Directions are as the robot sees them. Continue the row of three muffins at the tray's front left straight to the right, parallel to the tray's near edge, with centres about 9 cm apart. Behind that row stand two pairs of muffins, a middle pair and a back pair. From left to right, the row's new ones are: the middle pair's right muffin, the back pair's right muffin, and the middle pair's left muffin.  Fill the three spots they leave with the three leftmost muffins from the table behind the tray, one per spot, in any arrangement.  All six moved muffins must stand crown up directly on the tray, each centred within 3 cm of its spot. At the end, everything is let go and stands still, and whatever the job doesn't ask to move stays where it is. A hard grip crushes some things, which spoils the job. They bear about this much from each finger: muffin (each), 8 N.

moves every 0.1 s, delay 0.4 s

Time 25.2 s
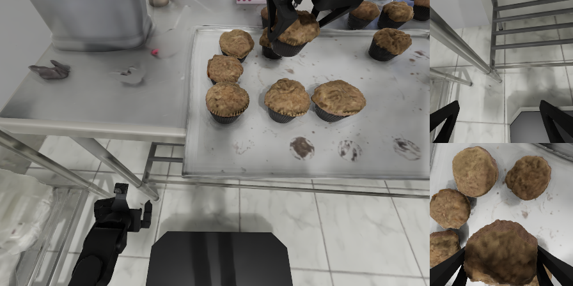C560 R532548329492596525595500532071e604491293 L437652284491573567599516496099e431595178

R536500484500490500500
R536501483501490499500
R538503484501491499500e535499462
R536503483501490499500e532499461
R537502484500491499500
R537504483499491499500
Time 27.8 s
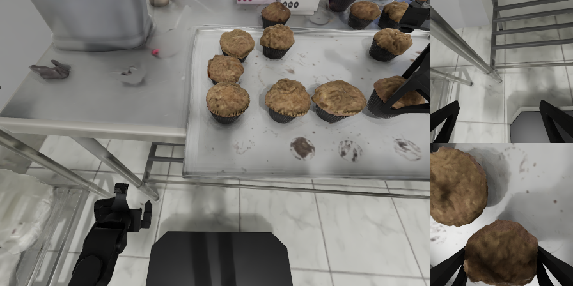C560 R579565310479596518567501575071e643503246 L438652286491573567599516496099e430595180

R500506497
R500505497
R500505497
R500505497
R499504498
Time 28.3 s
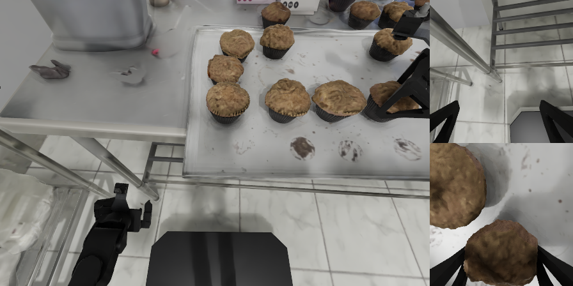C560 R579568310479596518567501575071e643503247 L438652286491573567599516496099e430595180

R499502499
R499502499
R499502499
R499501499
hold
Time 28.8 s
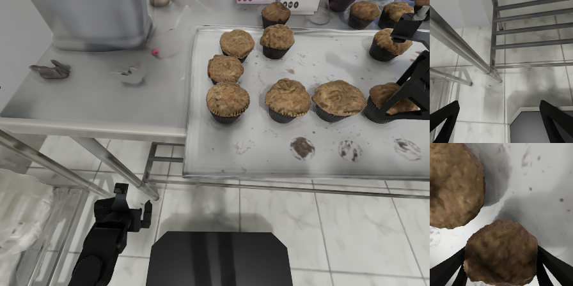C560 R580569310480596517567501575071e643504247 L438652286491573567599516496099e430595180

hold
hold
hold
R499500499500500500525
R499500499500500500525
R500500499500500500516
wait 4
R501487501
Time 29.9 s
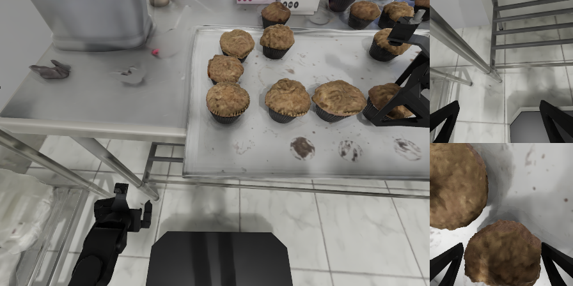C560 R579570309480596517566501575095e643504247 L438652286491573567599516496099e430595180

R501476501
R499463503
R499459504502500502500
R493462510
R488466518503500501500
R480477526
R476484529501499501500
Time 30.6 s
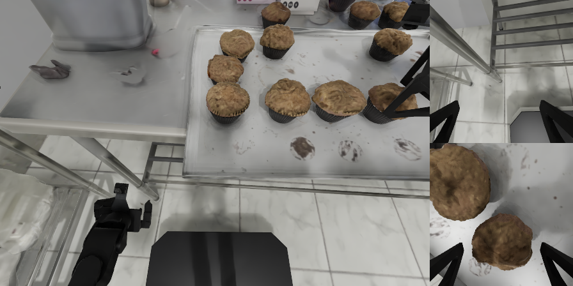C560 R579562309481597515566501575095e643502247 L438652286491573567599516496099e430595180

R475492530500498501500
R476495532
R476498530
R475499529499500501500
R475498530
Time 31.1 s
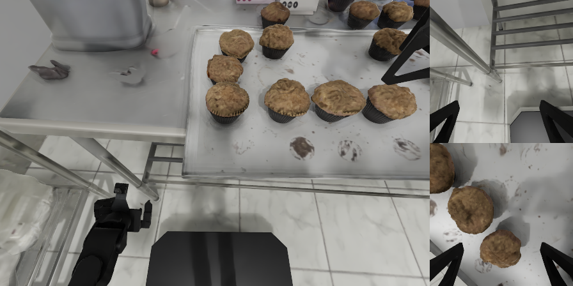C560 R572552314480597517564500577095e639497252 L437652284491573567599516496099e431595178

R476498530499500501500
R476498530500500501500
R475498531500500502500
R475499530
R476498531499500502500e471494526
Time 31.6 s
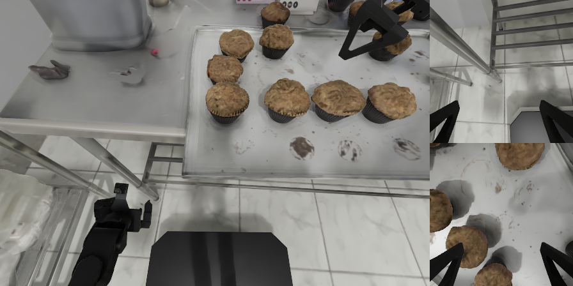C560 R559551329481597517562499579095e628493271 L437652284491573567599516496099e431595178

R477498529e472494523
R488499521
R489498517500501500500
R490499516
R487500517
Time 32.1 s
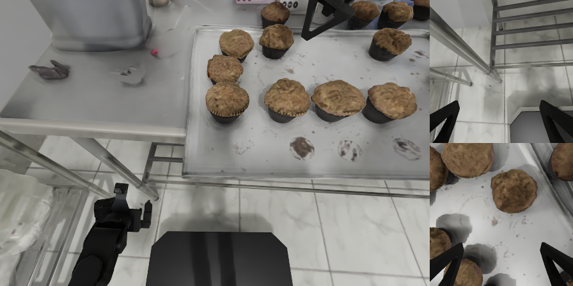C560 R546551342479596516559500581095e616491284 L437652284491573567599516496099e431595178

R488500514499500501500
R494499509
R497499508
R495499507
R493499508e490495505
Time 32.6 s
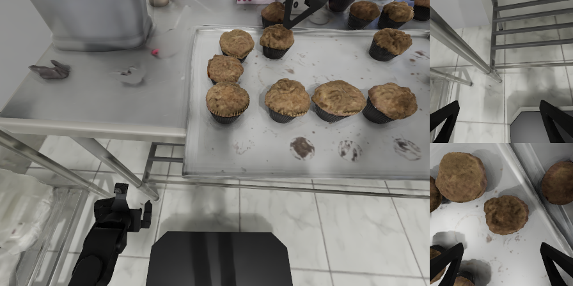C560 R541551352480597517559498581095e609490292 L438652286491573567599516496099e430595180

R492498507e489494505
R496498508
R495495509
R496495507
R497496504
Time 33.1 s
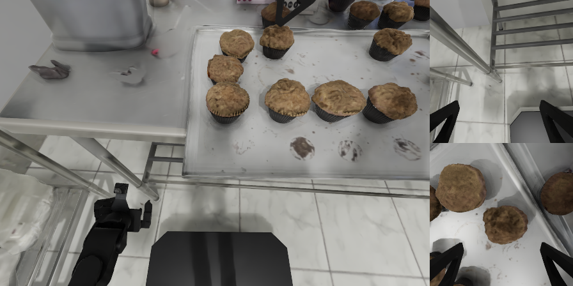C560 R538552354479597516559500581095e605490295 L438652286491573567599516496099e430595180

R499496502
R500497502
R500496502
R500497502
R500497501
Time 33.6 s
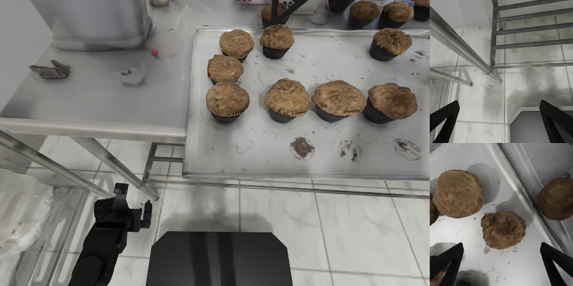C560 R537552357480597516559499581095e602489296 L438652286491573567599516496099e430595180

R499498501
hold
hold
hold
hold
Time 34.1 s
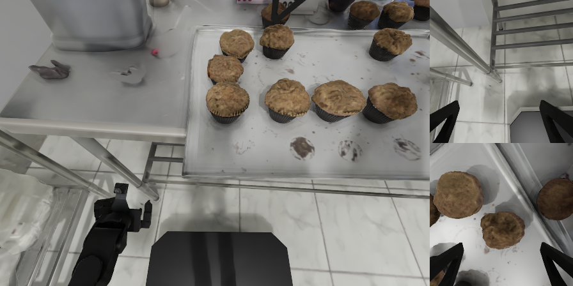C560 R537551357479597516560500580095e602489296 L438652286491573567599516496099e430595180

hold
R499510501
R499521502
R500530501
R503534499
R503527499
R502520499
R502518499
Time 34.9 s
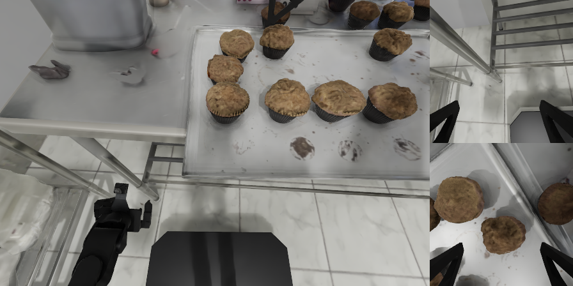C560 R535554358477596517559500580095e602490297 L438652286491573567599516496099e430595180

R502517498e502513503
R502515498e502512503
R499513498499499500495
R501510499500499500495
R502511500501500500495
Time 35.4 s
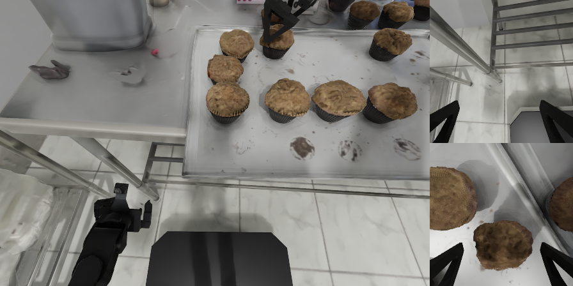C560 R536562358477596516560501580095e601494299 L438652286491573567599516496099e430595180

R502511500
R502508498
R502506498
R502506498
R503506498
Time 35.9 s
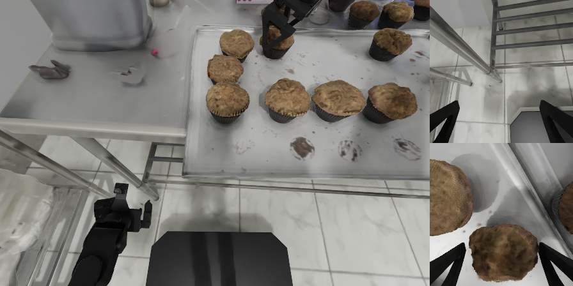C560 R535567358477596516559500581089e602497300 L438652286491573567599516496099e430595180

R503505498
R502504499
R501502499
hold
hold
hold
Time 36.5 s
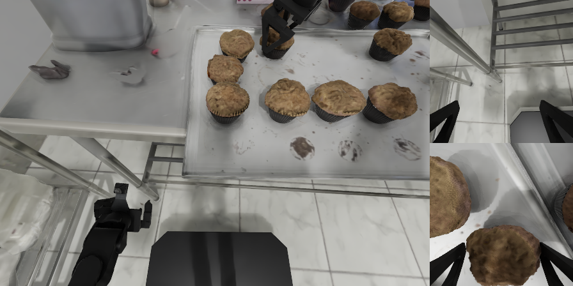C560 R536568358478596516559500581089e602498300 L438652286491573567599516496099e430595180

R501500500499500500495
R501500500500500500495
R501499501500500500495
R501500500500500500495
R500500501500500500495
R500499500500500500495
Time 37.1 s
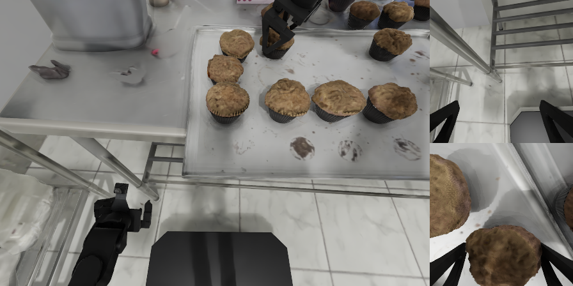C560 R536569358478596516559500581087e602498300 L438652286491573567599516496099e430595180

R500499501500500500495
R500499500500500500495
hold
hold
hold
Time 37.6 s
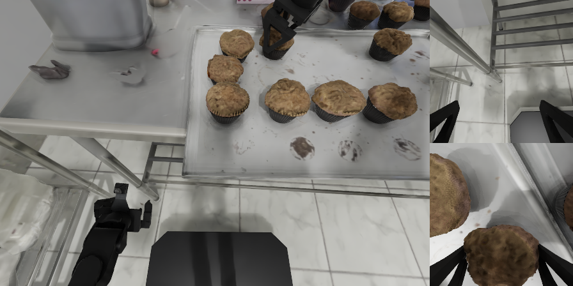C560 R536569358478596516559500581077e602499300 L438652286491573567599516496099e430595180

R500494501
R500489500
R500478501
R499467502
R498457503
R498455503
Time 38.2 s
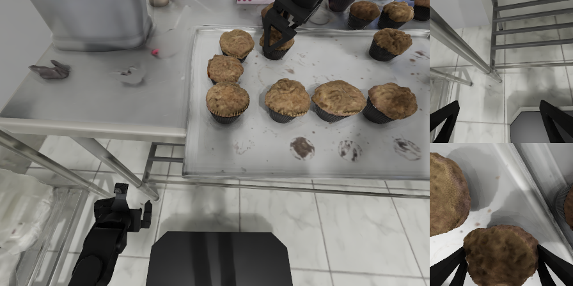C560 R536569357479597515559500581076e602498300 L438652286491573567599516496099e430595180

R500462503
R500467504
R500480503
R500489503
R500494502
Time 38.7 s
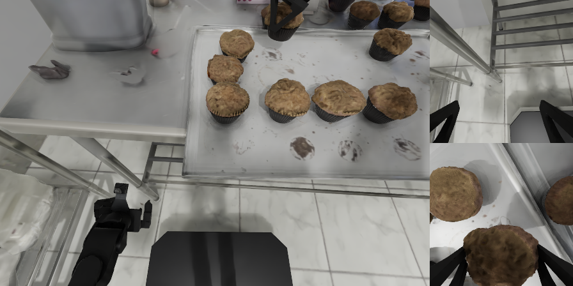C560 R536557357480597514558500581076e602493298 L438652286491573567599516496099e430595180

R500495502
R500495502
R500495502
R500495501
R500496501
R500497500
hold
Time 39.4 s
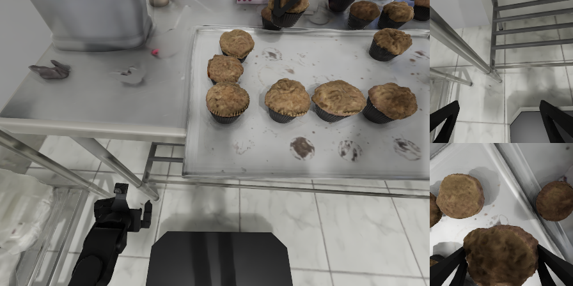C560 R536550357479597515559500581076e602490296 L438652286491573567599516496099e430595180

hold
R508499494
R517499487
R527500479
R528502475
R528503474
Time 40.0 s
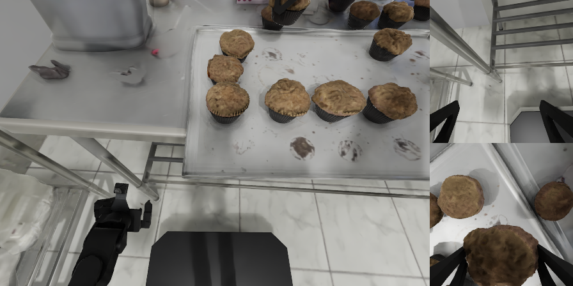C560 R537549358479596516559500581076e604489295 L438652286491573567599516496099e430595180

R527504473499498498500
R529504473499498498500
R529504474
R529504475
R529505474e521498472
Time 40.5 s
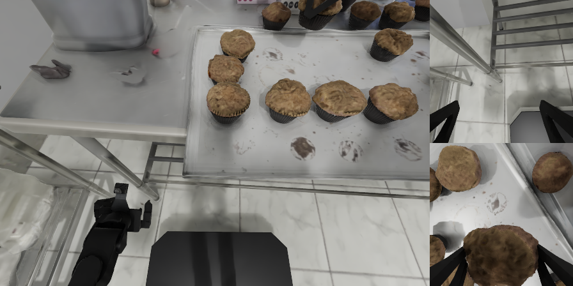C560 R550547349477596516560501580076e615489286 L438652286491573567599516496099e430595180

R528505474e520498472
R529504474
R529504474
R529504475
R529504476
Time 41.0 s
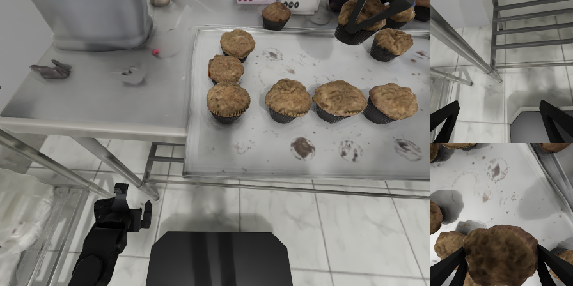C560 R564547338477596516560501580076e627490273 L438652286491573567599516496099e430595180

R529504476
R528504476
R529504476
R529504476
R528505476
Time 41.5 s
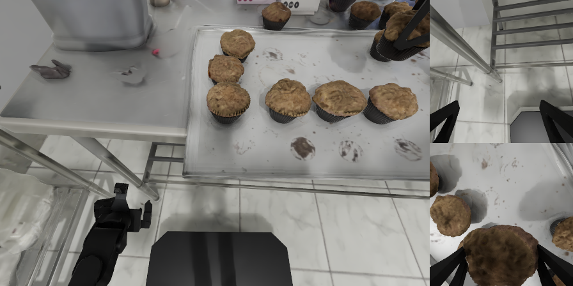C560 R579547327477596516560501580076e637493257 L438652286491573567599516496099e430595180

R527508477
R527511477
R522522481499500498500
R515529487
R504524490
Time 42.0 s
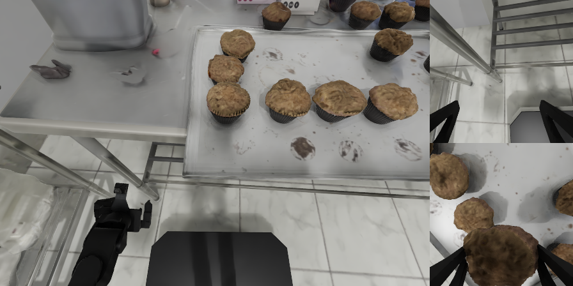C560 R593547317477596516560501580075e643499242 L438652286491573567599516496099e430595180

R500524492497499499500
R498524496
R499527494498499498500
R499524494498498498500
R498519494498498499500
